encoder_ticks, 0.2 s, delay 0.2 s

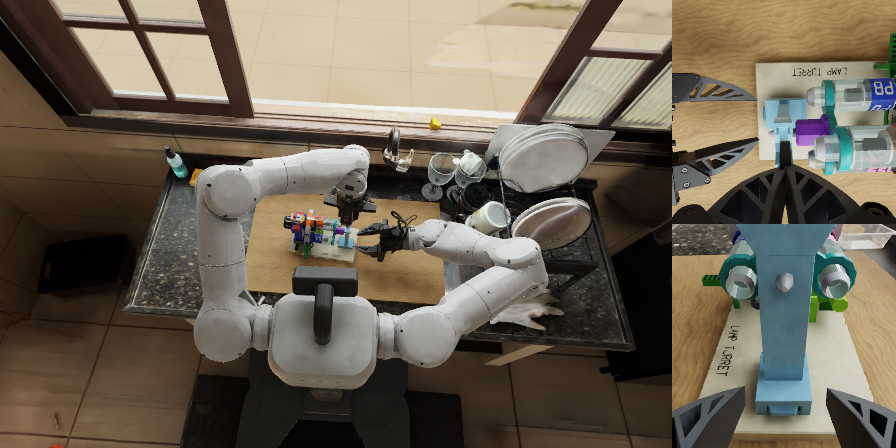R joints 11 -33 -56 -99 70 -25 31, 371 -87 58, 10 90 -43, 99 -12 -1, 46. L joints -40 -86 33 -88 -29 -32 -64, 377 -43 196, 0 0 -100, 13 99 0, 6. Camera -178 -25 1209, 47 2 -88, 6 -100 1
2175,1673,1415,917,2840,1759,2404,46,1597,1074,2427,1042,1715,1686,1316,6

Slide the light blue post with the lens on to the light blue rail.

2183,1682,1412,914,2838,1761,2414,46,1601,1074,2430,1039,1720,1689,1321,0
